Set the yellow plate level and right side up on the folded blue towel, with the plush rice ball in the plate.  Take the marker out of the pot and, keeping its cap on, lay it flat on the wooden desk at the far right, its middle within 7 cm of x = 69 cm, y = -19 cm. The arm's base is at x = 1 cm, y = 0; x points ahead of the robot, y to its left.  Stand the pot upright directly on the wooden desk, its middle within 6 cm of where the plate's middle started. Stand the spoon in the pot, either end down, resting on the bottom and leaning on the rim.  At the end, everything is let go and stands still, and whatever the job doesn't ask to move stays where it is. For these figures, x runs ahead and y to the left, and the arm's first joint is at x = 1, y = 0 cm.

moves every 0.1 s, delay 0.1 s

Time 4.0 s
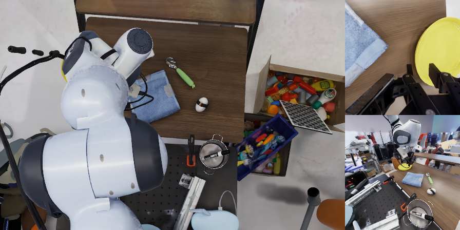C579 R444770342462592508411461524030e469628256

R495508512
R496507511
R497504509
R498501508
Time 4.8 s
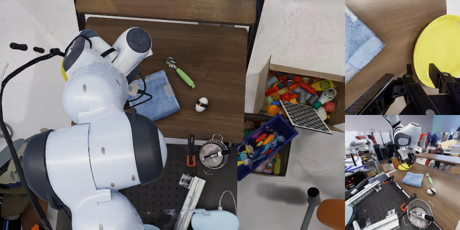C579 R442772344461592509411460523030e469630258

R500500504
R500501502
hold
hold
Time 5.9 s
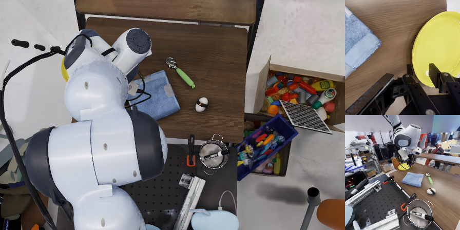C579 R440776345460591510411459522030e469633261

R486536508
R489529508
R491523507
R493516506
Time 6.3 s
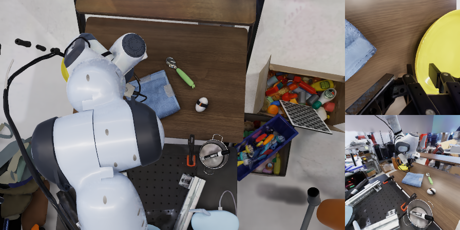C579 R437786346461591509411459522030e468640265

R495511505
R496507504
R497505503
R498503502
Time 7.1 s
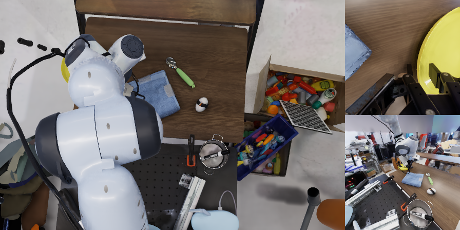C579 R435789348460591509411459522030e467643268

R499500500500500499470
R500500500500500499474
R500500500500500499484
R500500500500500500494
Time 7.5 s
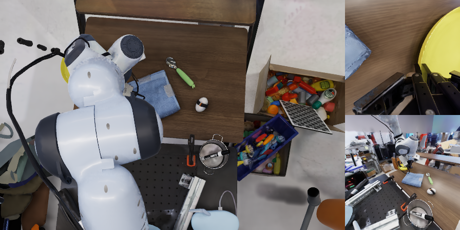C579 R435789348460591510411459522004e467643268

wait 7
R501488500
R501476500
R504462497
R506449492
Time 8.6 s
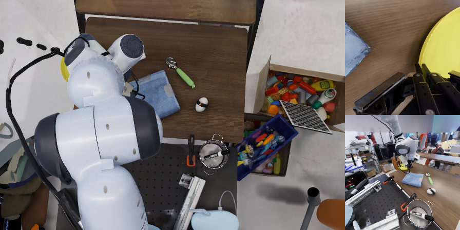C579 R435787350461591511411459522004e467641266

R506453487
R507461482497500500496
R505475480496500499496
R503486481496500499496
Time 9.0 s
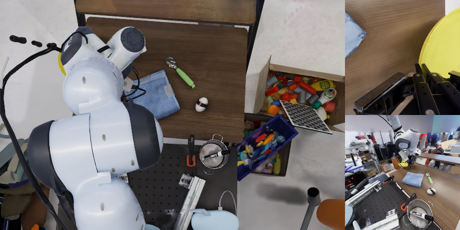C579 R437776351460591513412458521004e467636263

R501492482496500499496
R501495484496500499496
R501494486496500500496
R501493488497500500496
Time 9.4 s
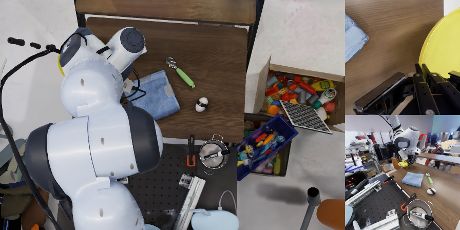C579 R437776349461591512411459522004e467634261

R501493490
R501493493
R500496495
R500498498
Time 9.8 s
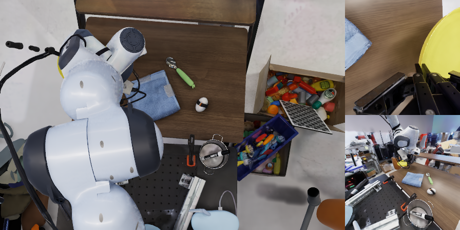C579 R437774346461591510411459523004e468632260

hold
R500502501
R500502502
R500502502
R500502502
R500502502
R500502502
R500502502
R500502502
R499502502
R499502502
R499502502
R499502502
R499501502
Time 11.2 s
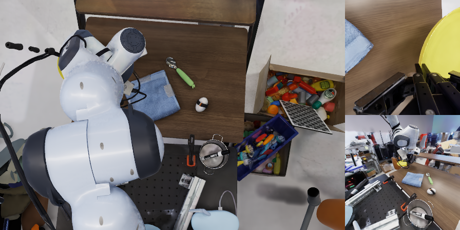C579 R438774346461591510412459523004e468632259

R499501503
R499500502
hold
hold
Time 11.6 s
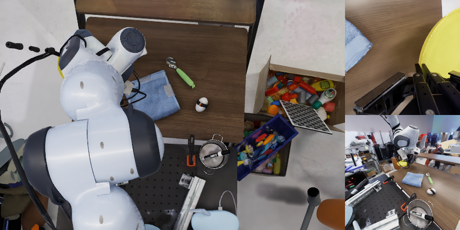C579 R437774346460591510412459523004e468632260

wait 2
R514499493
R527499487
R533499482
R539497476
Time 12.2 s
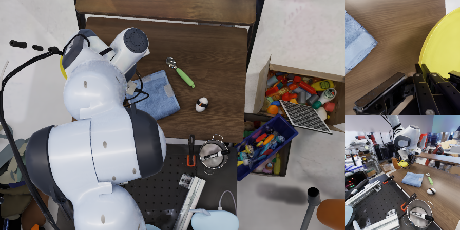C579 R443776346461592510411460522004e470632260

R540493472
R539489470
R539487468
R539486467
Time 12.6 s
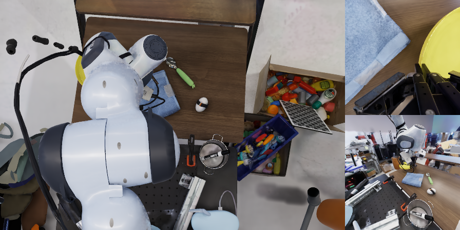C579 R456777341461592510411460522004e476630259

R539487467
R540487467
R541487467
R540488468
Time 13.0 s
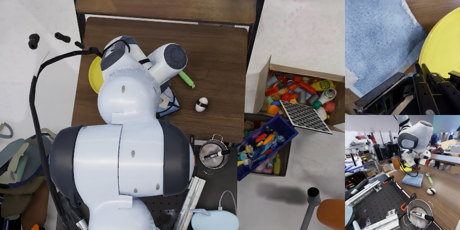C579 R467776335461592510411460522004e480628256

R540488468
R540488468
R539488469
R540488469
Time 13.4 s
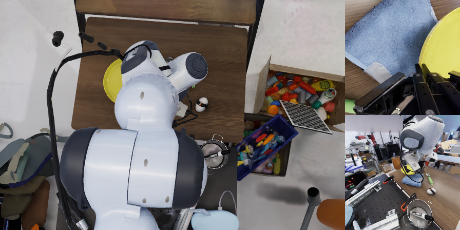C579 R482776327461592510411460522004e486625253

R540489469
R539490470
R528501475
R518512480
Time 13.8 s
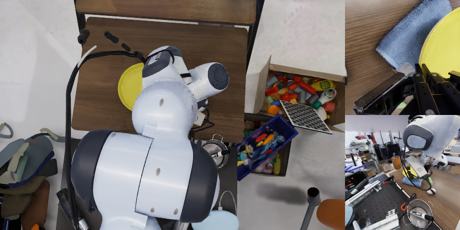C579 R495776321461591510412459523004e490624251

R506516486
R500519491
R498517495
R499514499
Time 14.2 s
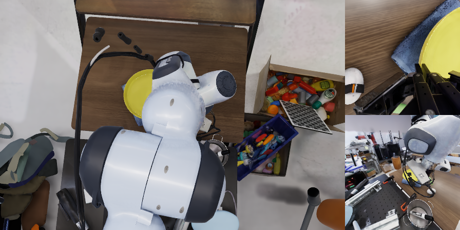C579 R496780317459591509412459522004e492626252

R501510502
R502507503
R503505503
R503503503
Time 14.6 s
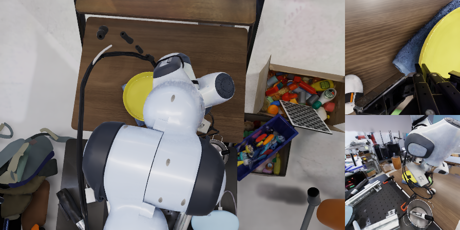C579 R496783317459591508412458522004e492627254

R503502503
R503501503
R503501502501501498526
R503500502501501498526
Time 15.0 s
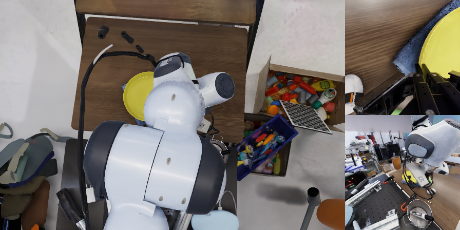C579 R496783318459591509412459522006e492627254

R502500501501501499523
R501500500501501499514
R503494499500501499505
R506487497
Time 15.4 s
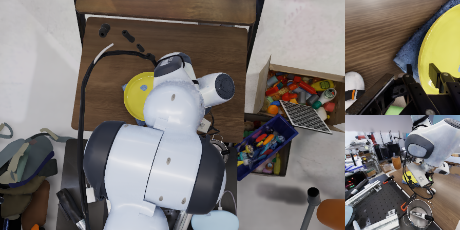C579 R497783318460591510412459522029e492627254

R512475495499501499536
R519463493498502498536
R527463492495507493532
R528468489492511489523
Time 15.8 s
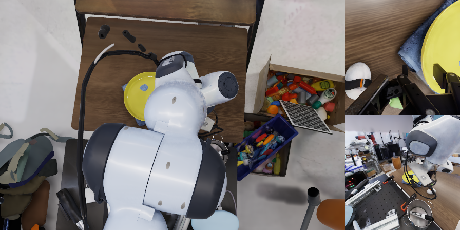C579 R502779320463592511411461523047e492626252

R528476487490514486514
R527483488490516483500
R518488489492512487500
R516490489493512488500
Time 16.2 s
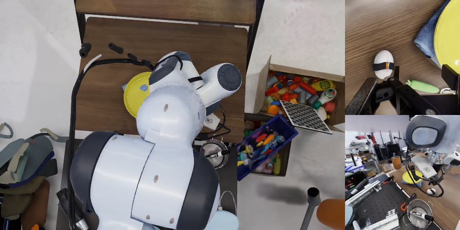C579 R512773319479597508410477538066e488622249

R517491490493511489500
R519491490493511490500
R515491491494509492500
R512492491495508493500
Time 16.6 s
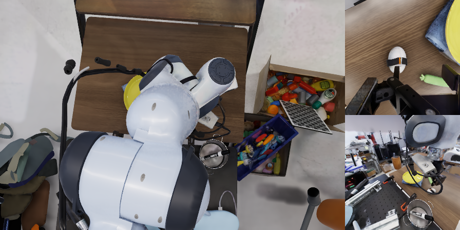C579 R516772319488599505412487545066e485622249

R511493492496507493500
R510493492496507493500
R510494492496507493500
R509495492496506494500
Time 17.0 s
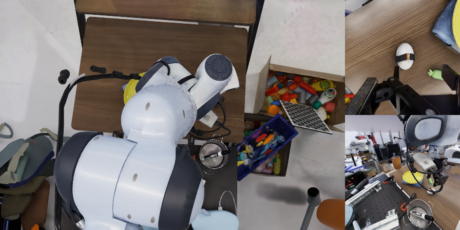C579 R520771318495600503414494551066e483621249

R508496492496505495500
R508497493497505495500
R506498493497504496500
R504499493497503497500
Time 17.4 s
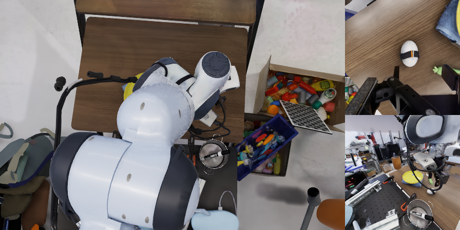C579 R522770318498600502416498554066e482621249

R503500493497502498500
R503500493498502498500
R503500493498502498500
R502499493498502498500
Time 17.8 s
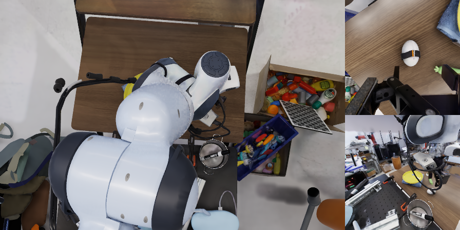C579 R522770318499600501416498555066e481621249

R501499494
R500499496
R499499498
hold
